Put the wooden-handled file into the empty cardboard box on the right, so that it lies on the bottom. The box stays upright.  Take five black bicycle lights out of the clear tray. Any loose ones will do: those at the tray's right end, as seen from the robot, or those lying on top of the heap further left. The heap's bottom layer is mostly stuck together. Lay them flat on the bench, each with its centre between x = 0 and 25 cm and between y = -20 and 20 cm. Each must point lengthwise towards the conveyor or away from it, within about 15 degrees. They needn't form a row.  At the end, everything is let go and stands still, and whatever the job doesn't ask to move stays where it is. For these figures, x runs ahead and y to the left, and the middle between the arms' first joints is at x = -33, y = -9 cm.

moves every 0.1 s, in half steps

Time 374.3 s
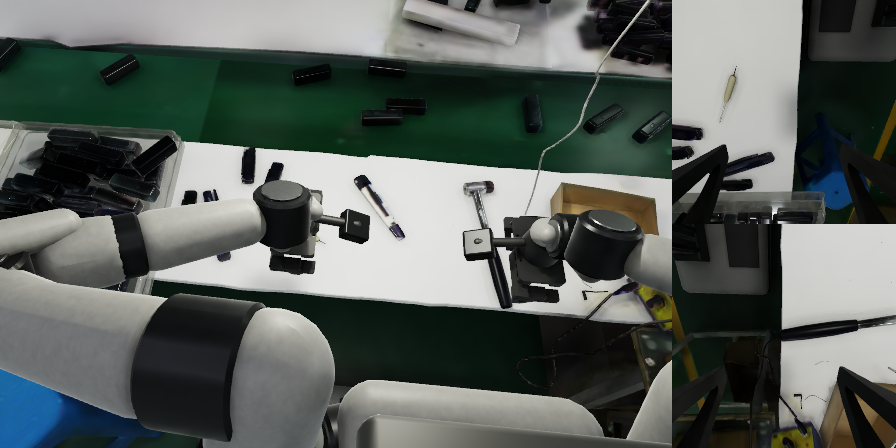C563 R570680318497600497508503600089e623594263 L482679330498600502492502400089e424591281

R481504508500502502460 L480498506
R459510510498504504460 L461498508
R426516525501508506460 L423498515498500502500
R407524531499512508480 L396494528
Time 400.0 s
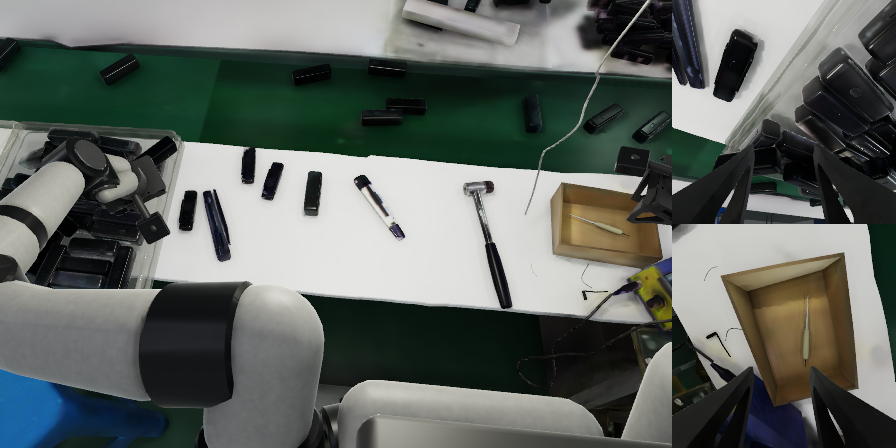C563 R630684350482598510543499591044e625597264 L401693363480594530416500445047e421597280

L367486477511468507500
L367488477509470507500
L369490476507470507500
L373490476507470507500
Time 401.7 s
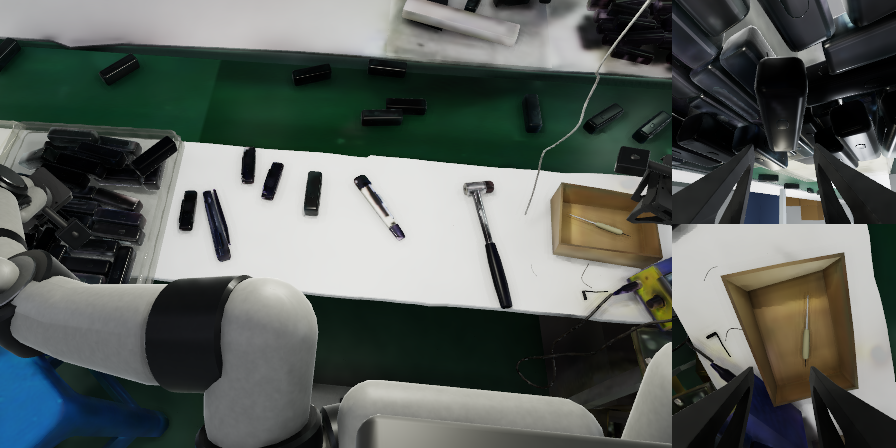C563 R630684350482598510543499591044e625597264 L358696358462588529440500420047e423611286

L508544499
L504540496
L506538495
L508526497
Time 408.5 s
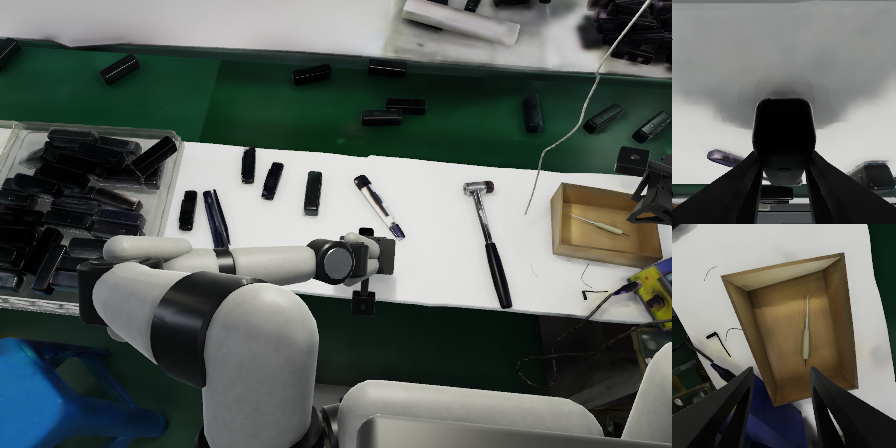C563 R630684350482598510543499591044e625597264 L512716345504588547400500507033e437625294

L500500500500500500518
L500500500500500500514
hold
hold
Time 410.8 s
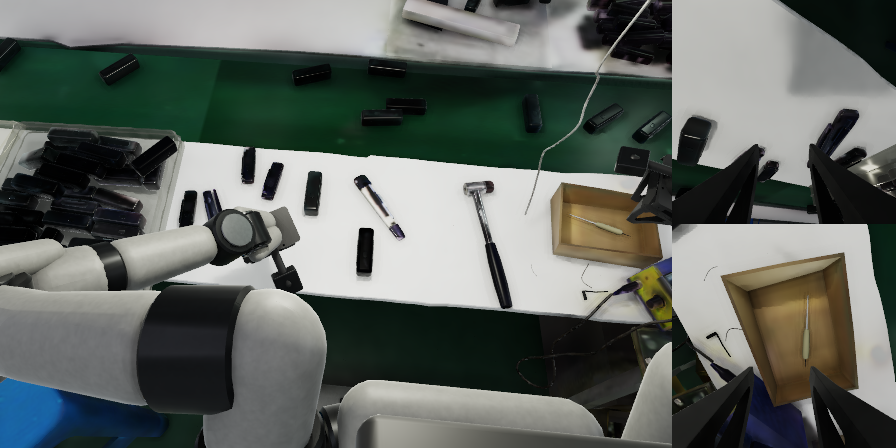C563 R630684350482598510543499591044e625597264 L461701343484594529412500452039e421597277

L358492506494456497500
L358492504494456497500
L359492501494458497500
L363496497493458495500
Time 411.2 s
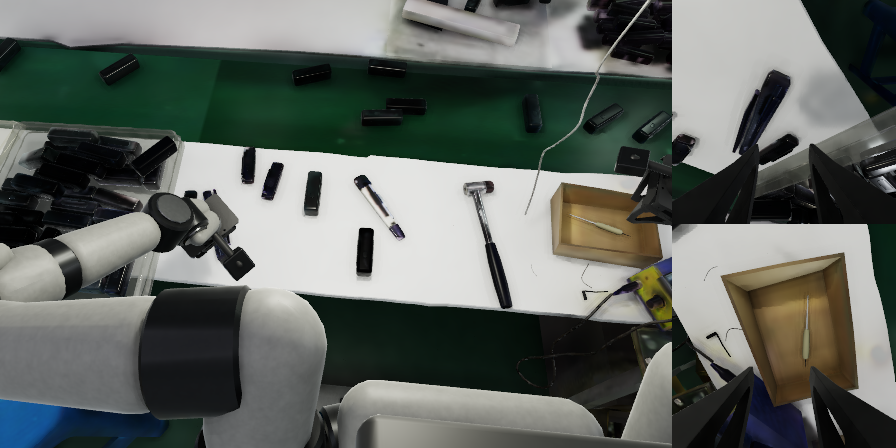C563 R630684350482598510543499591044e625597264 L433700345480596520431500428039e420591273

L365496497493458495500
L367496497493458493500
L369496496495458492500
L367496497497458492500
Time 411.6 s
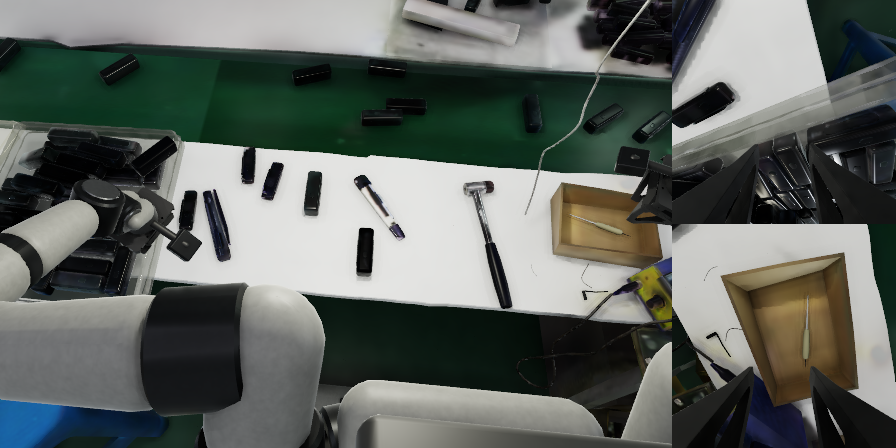C563 R630684350482598510543499591044e625597264 L406699345480597510456500410039e419592273

L371496496495458490500
L375498500497458490500
L388504501497460488500
L411518496495466490500
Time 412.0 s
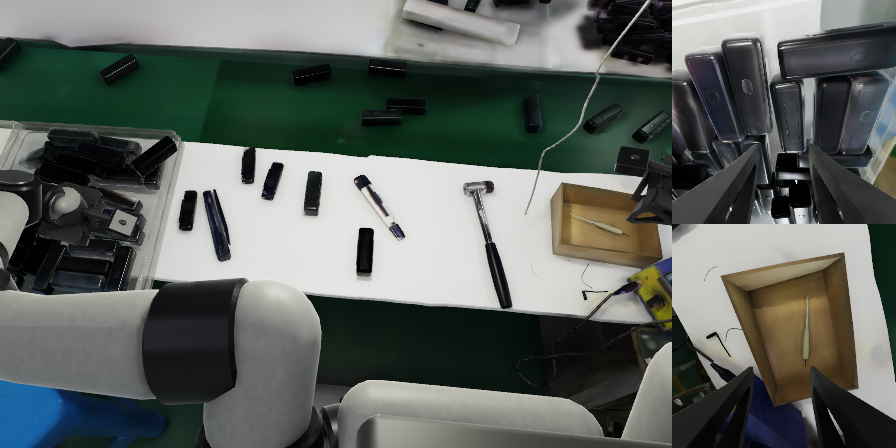C563 R630684350482598510543499591044e625597264 L378698345482598504484501401039e420599278

L431530495495472490500
L474542499497488492500
L498552496
L510534499
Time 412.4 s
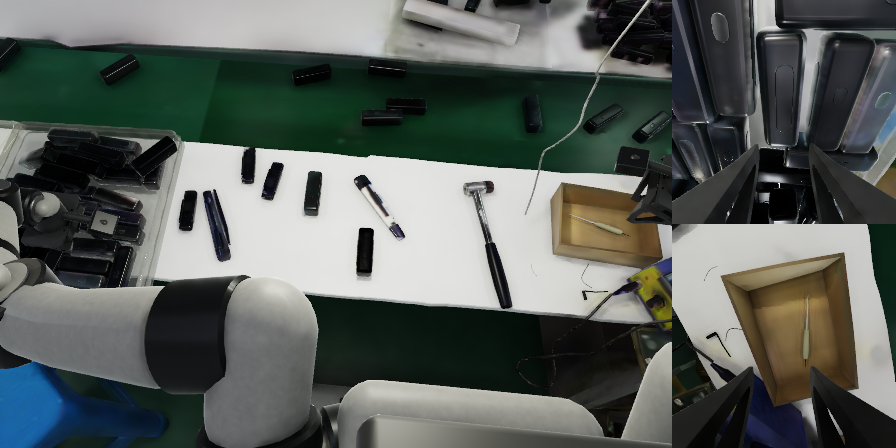C563 R630684350482598510543499591044e625597264 L371705344485599500493499400039e421609283

L508512503
L503496506
L499492506
L499492506
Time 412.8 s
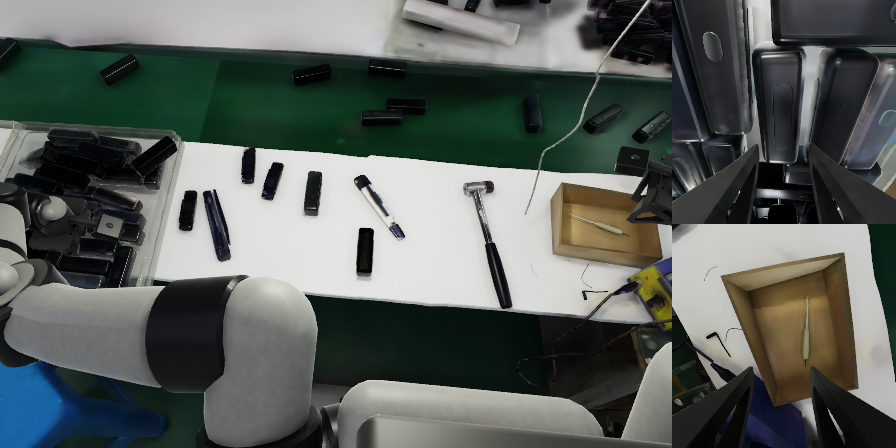C563 R630684350482598510543499591044e625597264 L372707344486599500493499400039e422610284

L499492506
L498494504
L498496502
hold
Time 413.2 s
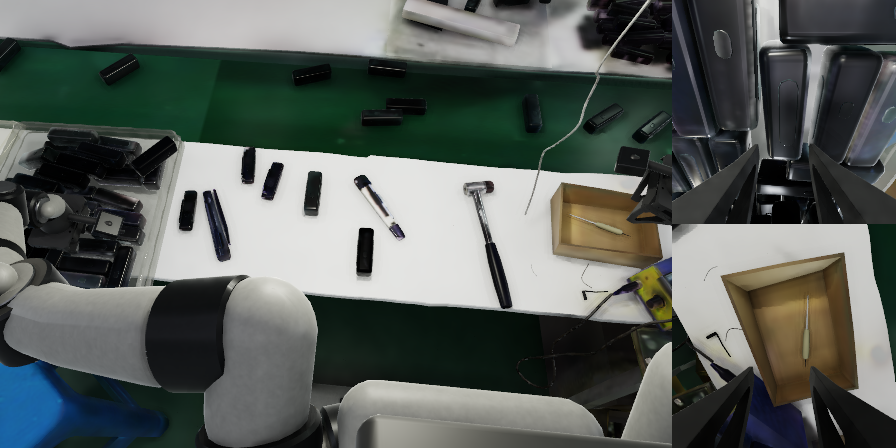C563 R630684350482598510543499591044e625597264 L372706345486599501493500400039e422610284

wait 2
L500508500
L500518498
L502528498
L512538499
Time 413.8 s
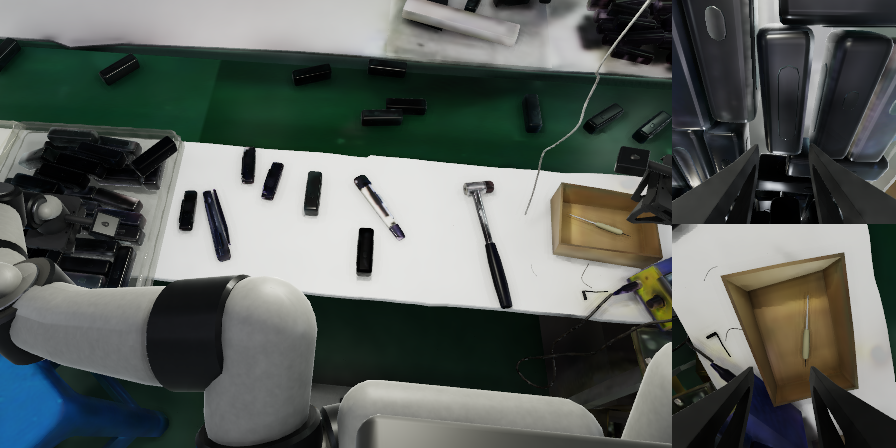C563 R630684350482598510543499591044e625597264 L370707345485599501493500400039e422612284

L514536499
L512532499
L508522499
L508514499
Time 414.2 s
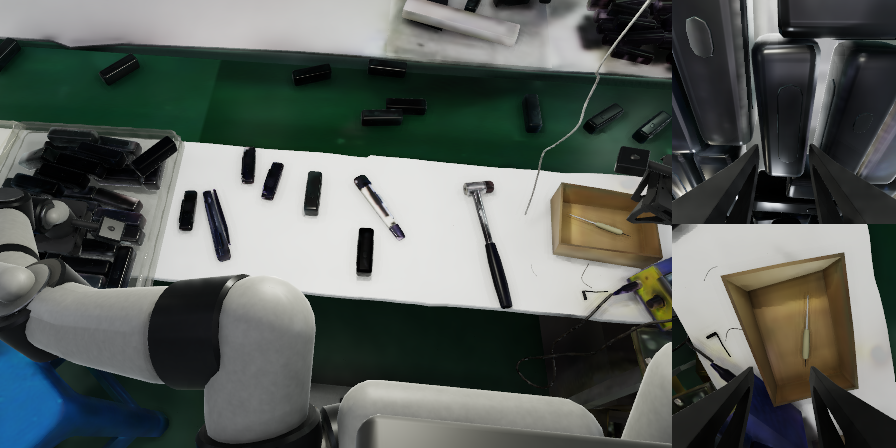C563 R630684350482598510543499591044e625597264 L370711345485599501493500400039e423616286

L508508499
L506506499
L504506502
L504506502
L506506499
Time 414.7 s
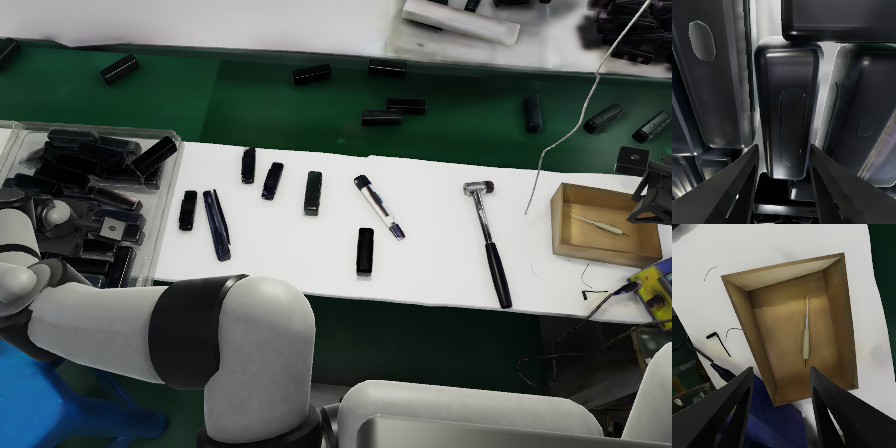C563 R630684350482598510543499591044e625597264 L371711345486599501493500400039e424616286

L504506498
hold
hold
hold
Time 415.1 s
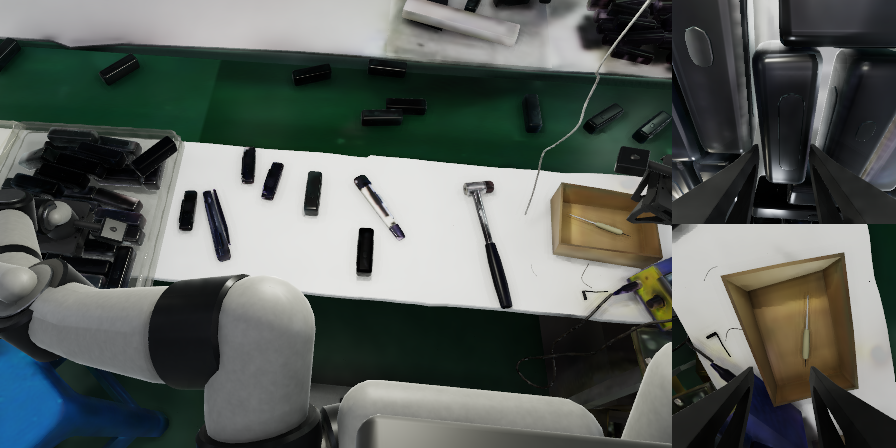C563 R630684350482598510543499591044e625597264 L371712345486599501493500400039e424616286

hold
hold
L500500500500500500478
L502500500500500500478
L500500500500500500486
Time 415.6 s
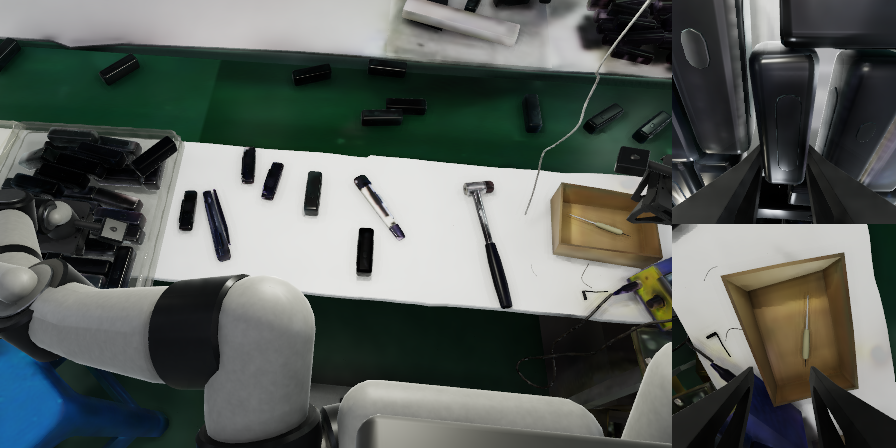C563 R630684350482598510542499591044e625597264 L371712345486599501493500400033e424617286

L498496502500500500486
L500498500500500500486
L494498501
L486492503
L490482501
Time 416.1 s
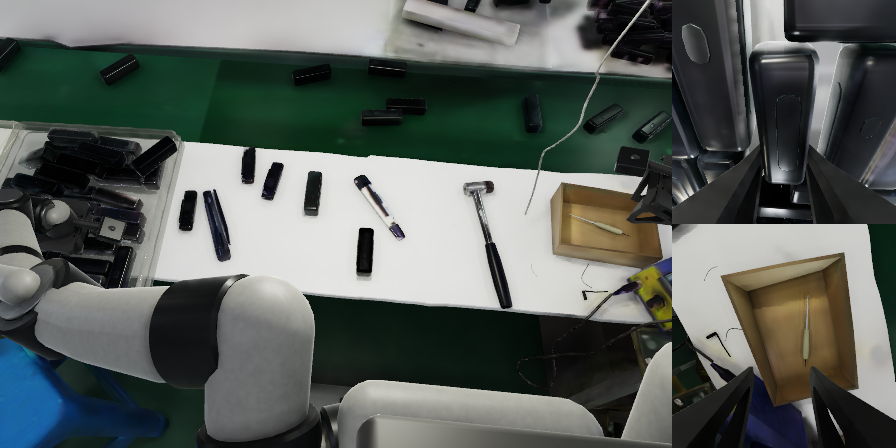C563 R630684350482598510542499591044e625597264 L371712346487599502492501400033e424617286

L494472497
L492446501
L486428503
L484432506
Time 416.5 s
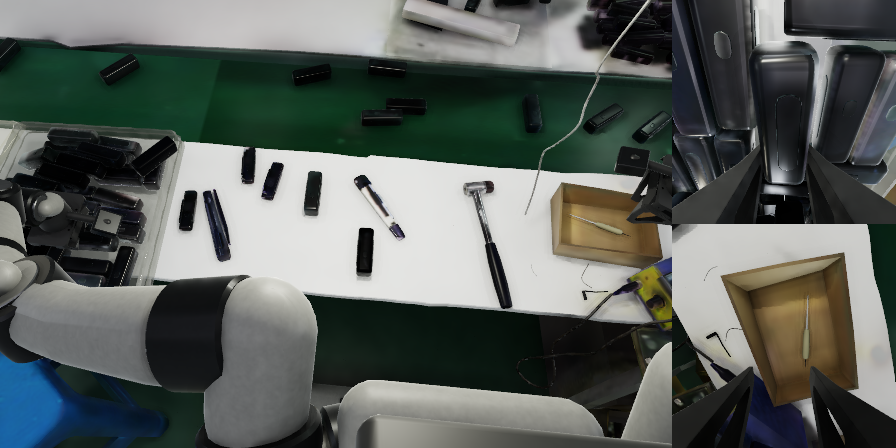C563 R630684350482598510542499591044e625597264 L371704346488599502492501400033e422611284

L484446500
L491474495
L494488497
L494494499
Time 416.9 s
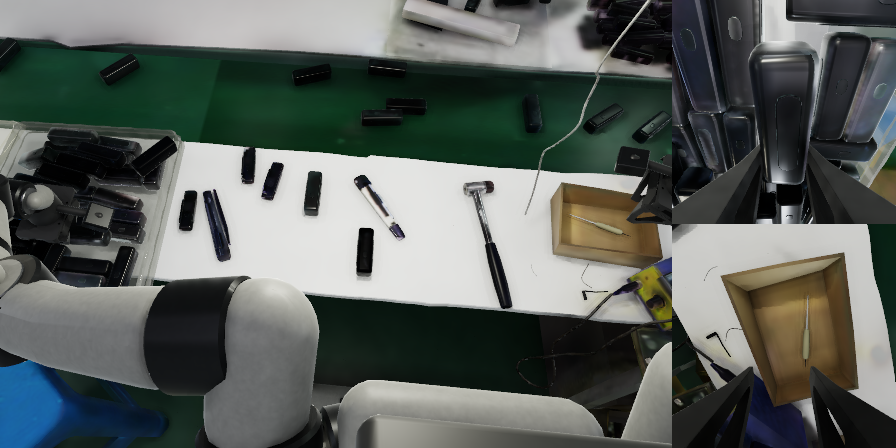C563 R630684350482598510542499591044e625597264 L371699346487599502492501400033e421607283

L494494499
L496496496
L498498496
L494496499
L494494499
L498498498
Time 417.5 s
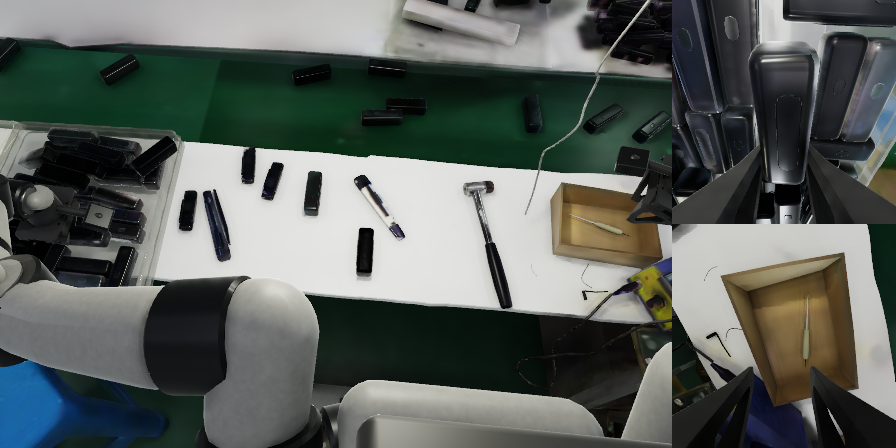C563 R630684350482598510542499591044e625597264 L370699345487599501493500400033e421606283

L496496500
hold
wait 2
L520502500500508500490
L538502502500514500490
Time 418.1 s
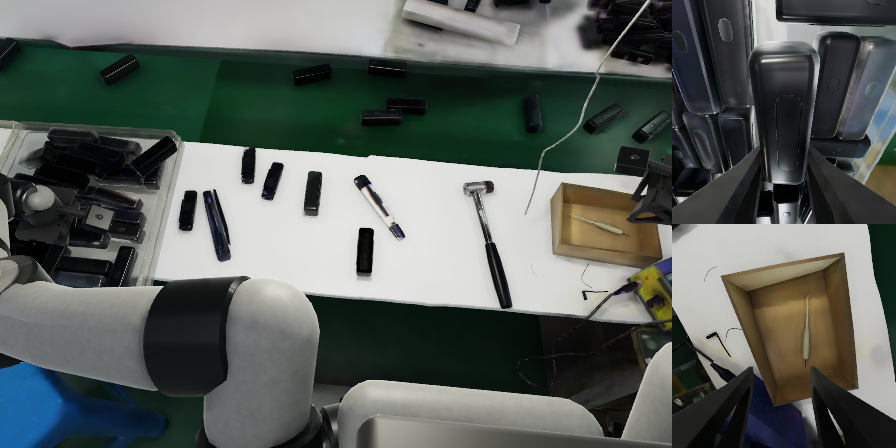C563 R630684350482598510542499591044e625597264 L372699345486599500489499401033e421605282

L569500509502524498490
L586496514504530500490
L606496514504536500490
L616496513504542500490
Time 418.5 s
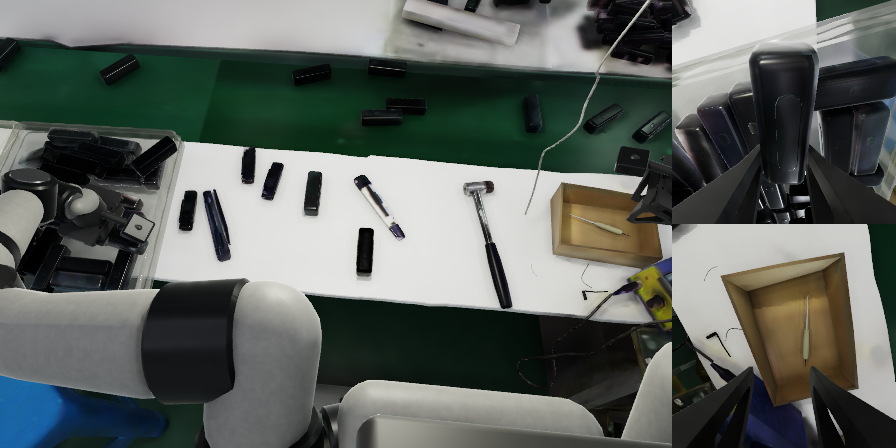C563 R630684350482598510542499591044e625597264 L392701346488599503467499406033e420598278

L622496512504544500490
L622496514504544500490
L624498514504544500490
L626498514504544500490
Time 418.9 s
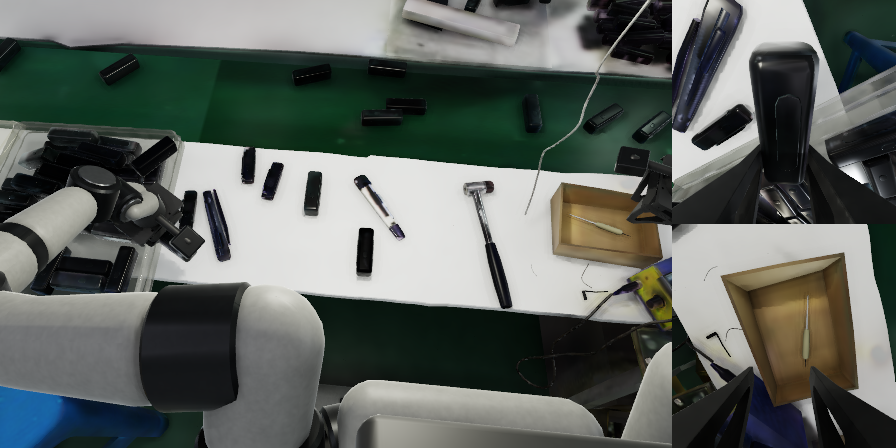C563 R630684350482598510542499591044e625597264 L417701347489599508439499421033e420594276

L630502514502546500490
L632502515502546500490
L640504513500546498490
L641506509500546498490
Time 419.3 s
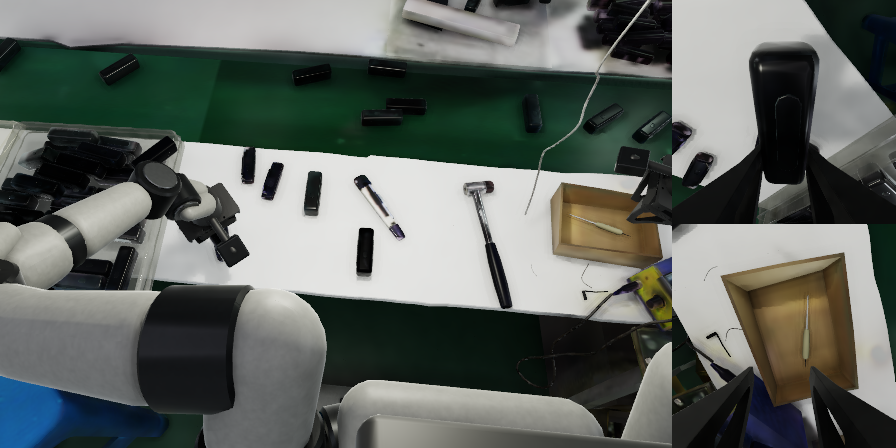C563 R630684350482598510542499591044e625597264 L442701349491599512418499443033e422596279

L641506509500548498490
L643506506500548498490
L643506508500548498490
L643504506500548496490
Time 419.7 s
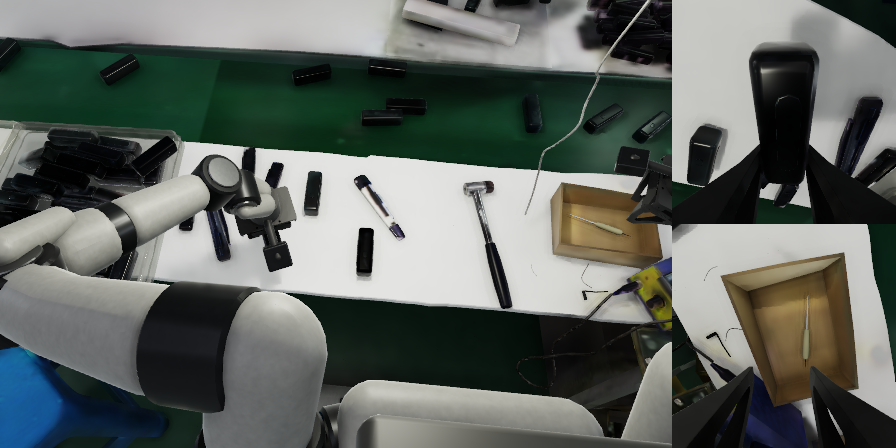C563 R630684350482598510542499591044e625597264 L468702351495599514404499472033e426603287

L645504506500548496490
L643504506500548498490
L623524506500542498490
L595544507500534500490
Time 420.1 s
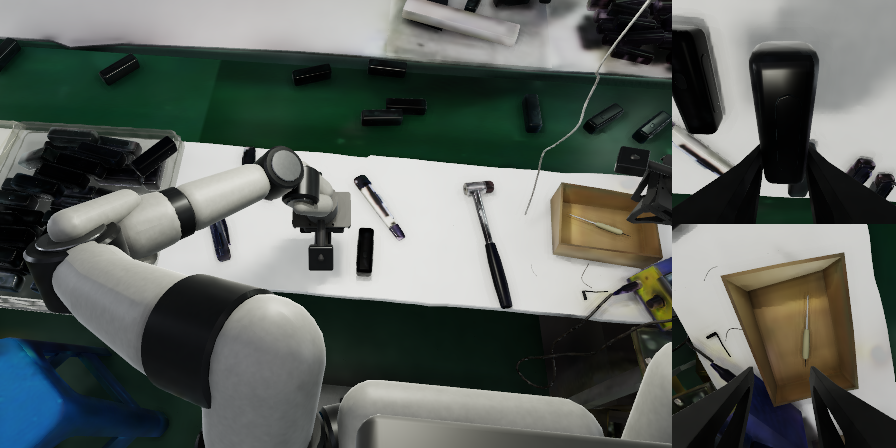C563 R630684350482598510542499591044e625597264 L492705353500599515400499503033e434611296

L556556501500518498490
L534558495498506496490
L516544496
L508532499
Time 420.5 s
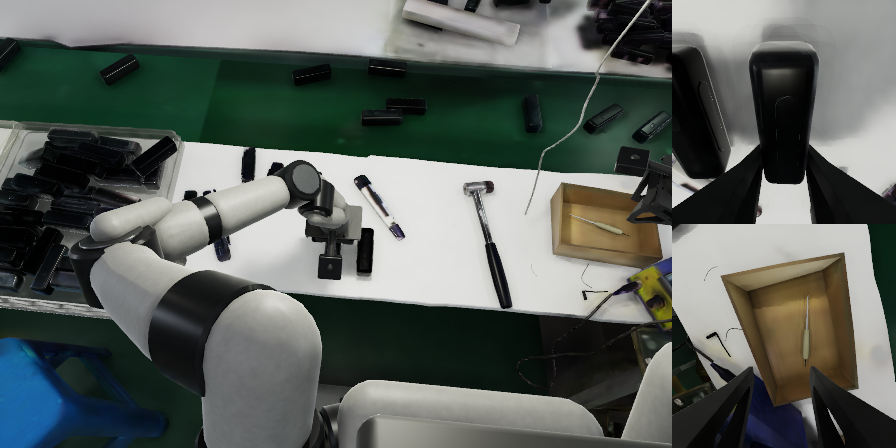C563 R630684350482598510542499591044e625597264 L496715352500599513400499508033e439619299

L514514499
L512506501
L508502501
L508502501
L510502499
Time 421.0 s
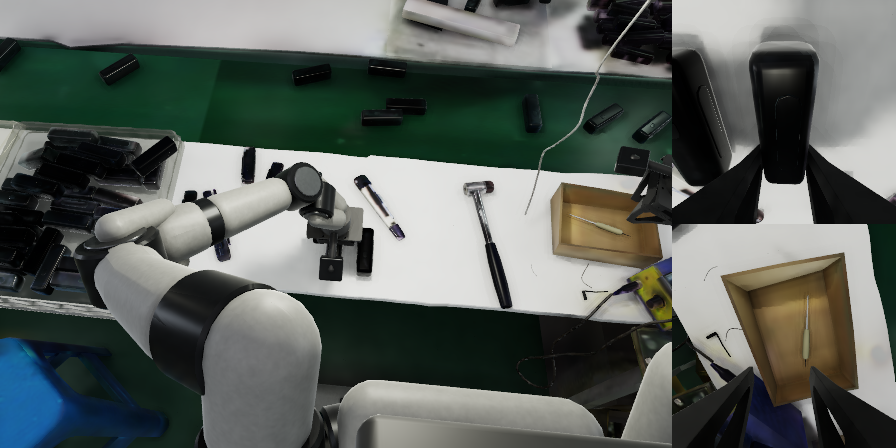C563 R630684350482598510542499591044e625597264 L497716352500599513400499508033e439620299

L508502499
L506500501
L504500500
hold
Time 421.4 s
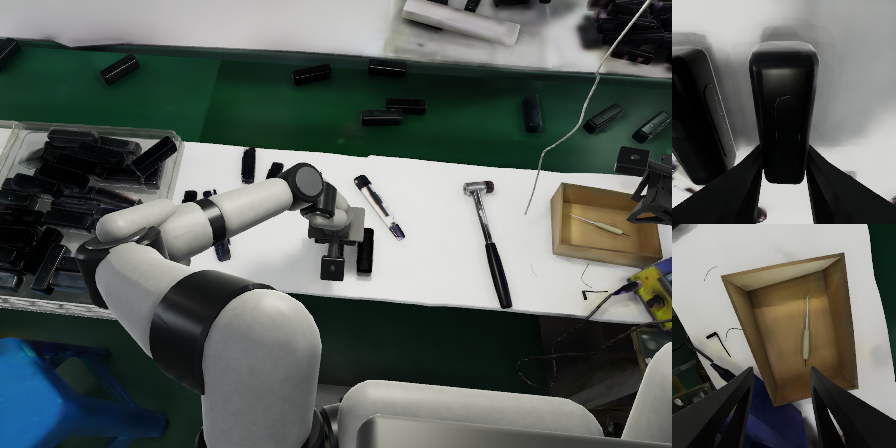C563 R630684350482598510542499591044e625597264 L498716352501599513400500508033e440620299

hold
hold
L502500500500500500517
L502500500500500500517
L500500500500500500514
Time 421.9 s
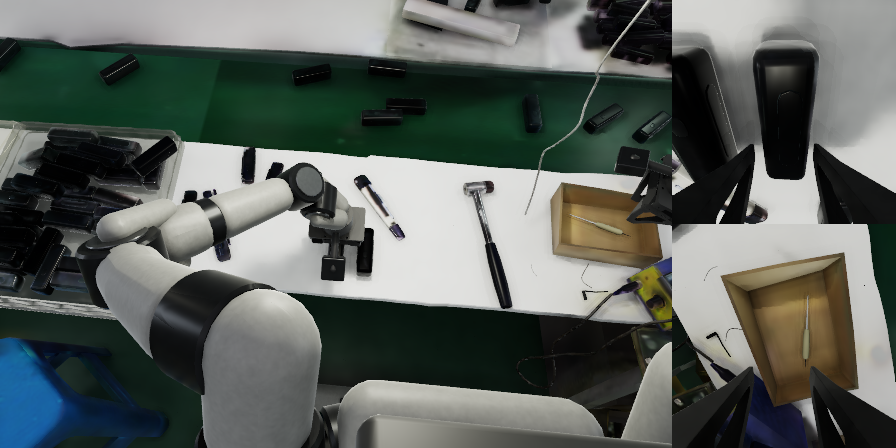C563 R630684350482598510542499591044e625597264 L498716352501599513400500508047e439620299

hold
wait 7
L496484500
L492468501
L482440502
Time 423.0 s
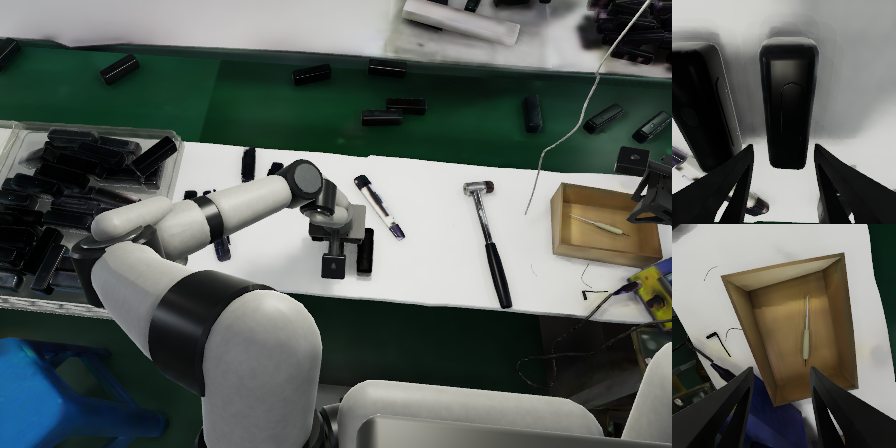C563 R630684350482598510542499591044e625597264 L499714352502599513400501508048e439619299

L470422505
L429432513504484504500
L395450518508468503500
L363476521509456505491
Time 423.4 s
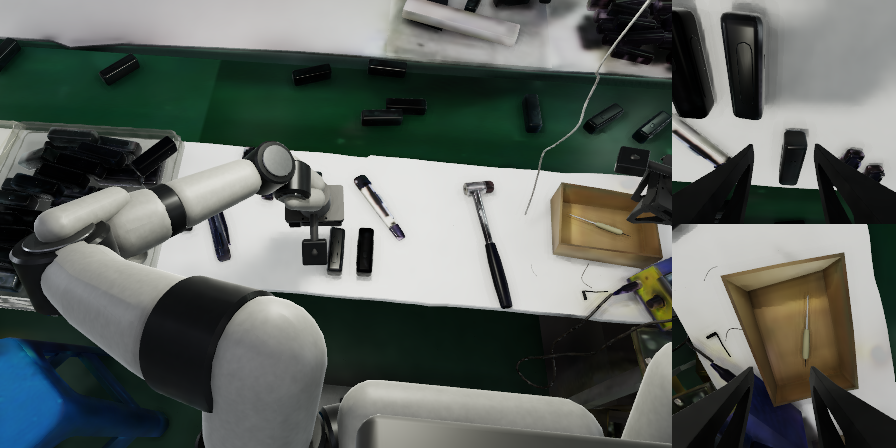C563 R630684350482598510542499591044e625597264 L488701354501599517400501498048e432608294

L357492522508456503491
L363496519508456501495
L363500517506456501500
L355498522509454505500
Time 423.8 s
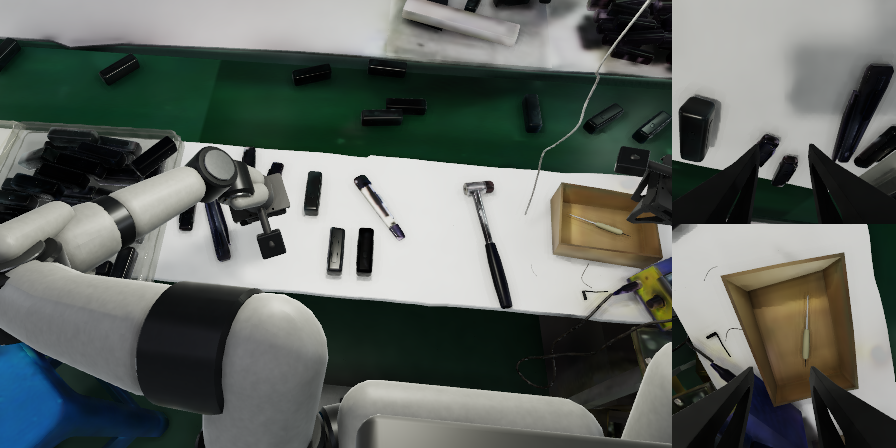C563 R630684350482598510542499591044e625597264 L461700358493598521405500468039e425601286

L357496522509454505500
L363498519506456503500
L361498521507456505500
L361496521507456505500
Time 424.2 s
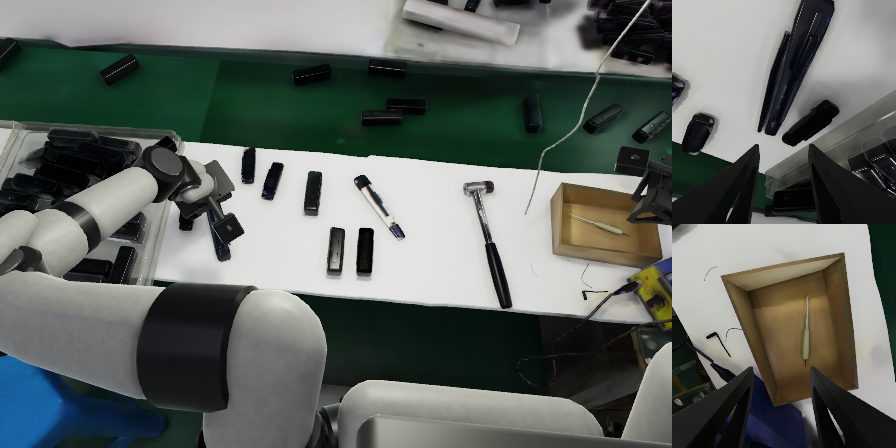C563 R630684350482598510542499591044e625597264 L433700363483596523420500440039e423599283

L365498519507456505500
L363498519507456507500
L367500517505456508500
L375502518505456506500
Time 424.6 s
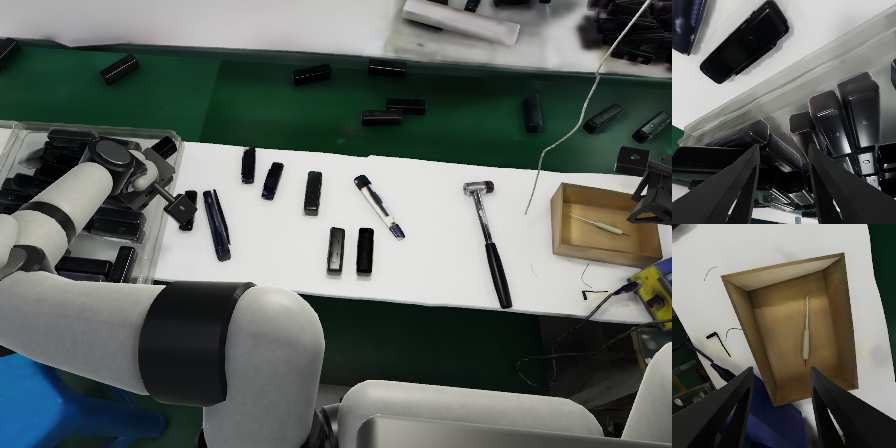C563 R630684350482598510542499591044e625597264 L401698368469593520445500416039e424603285

L383506519503458506500
L405518513500464504500
L429530509498470504500
L470546505498486500500
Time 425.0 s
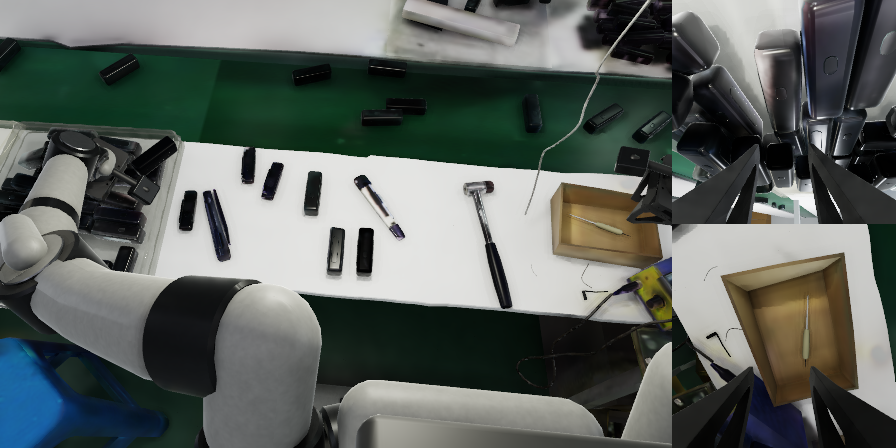C563 R630684350482598510542499591044e625597264 L380698372460591515467501406039e427610291

L500554502
L514538501
L512516501
L506502501
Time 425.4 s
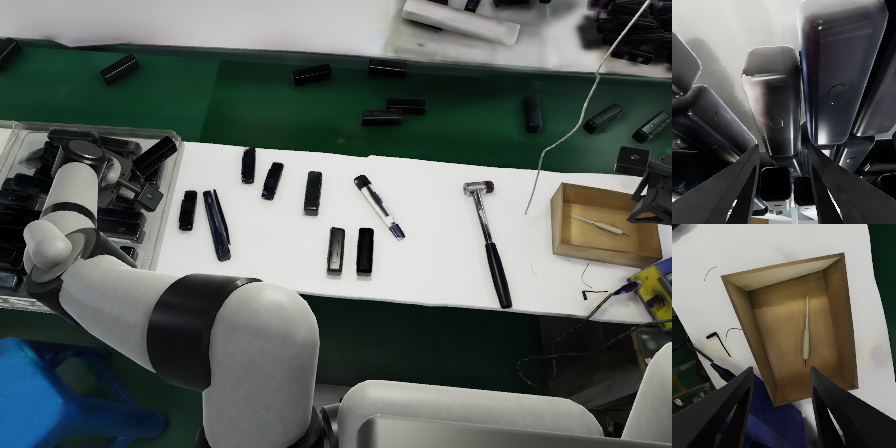C563 R630684350482598510542499591044e625597264 L379706371460591513468499405039e431616295

L504498504
L504498504
L506500503
L504498504
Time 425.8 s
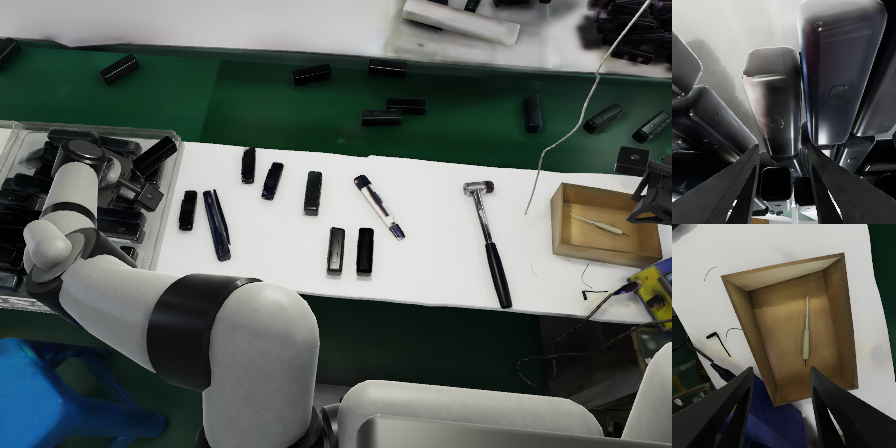C563 R630684350482598510542499591044e625597264 L379705371460591513468499405039e431616295

L504500504
hold
hold
hold
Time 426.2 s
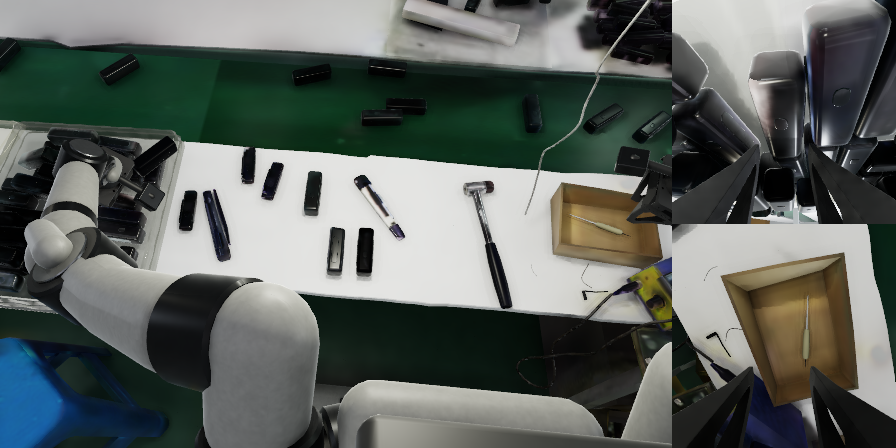C563 R630684350482598510542499591044e625597264 L380705372461591513468500405039e431616295

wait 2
L498504500500494500500
L498508500500488500500
L502516500498490500500
L502522498
